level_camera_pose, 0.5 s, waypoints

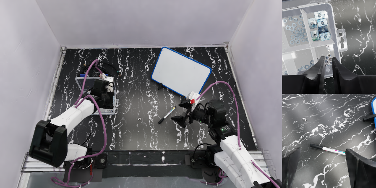R 171 820 389, -82 27 50, 53 2 85, 77. L -173 893 468, 17 81 56, 98 -9 -17, 13. Camera 957, -1 86 51, 100 1 0
R543705347418527550553502585077 L457723367517581556598491483013

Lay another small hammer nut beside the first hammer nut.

R543705347418527549552502585078 L458728369516582555598492483013
